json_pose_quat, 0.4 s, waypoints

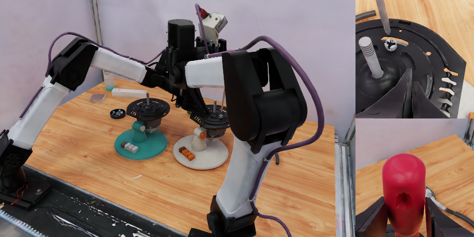R 370 -200 319, 82 -57 -1, -57 -82 -2, 28. L 369 -143 155, -33 -93 -13, -94 34 -2, 0. Camera -369 -308 585, 81 28 -52, 33 -94 1
{"right": {"position": [0.370, -0.200, 0.319], "rotation": [0.204, 0.677, -0.216, 0.673], "gripper": 0.028}, "left": {"position": [0.369, -0.143, 0.155], "rotation": [0.534, 0.427, -0.619, 0.387], "gripper": 0.000}}

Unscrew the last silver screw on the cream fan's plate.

{"right": {"position": [0.371, -0.199, 0.314], "rotation": [0.208, 0.681, -0.212, 0.669], "gripper": 0.000}, "left": {"rotation": [0.533, 0.428, -0.619, 0.387]}}
